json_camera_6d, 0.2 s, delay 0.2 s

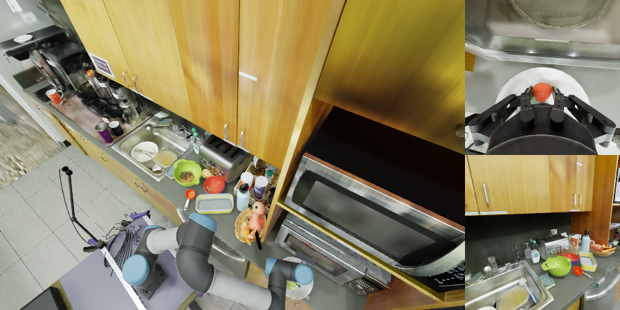R 333 599 1141, 15 40 90, 86 39 -32, 44. Camera 1316, 0 -63 -78
{"arm": {"position": [0.333, 0.599, 1.141], "rotation": [0.485, -0.825, 0.290, 0.862, 0.394, -0.319], "gripper": 0.044}}

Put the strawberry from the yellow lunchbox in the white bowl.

{"arm": {"position": [0.333, 0.586, 1.124], "rotation": [0.485, -0.826, 0.289, 0.862, 0.394, -0.320], "gripper": 0.060}}
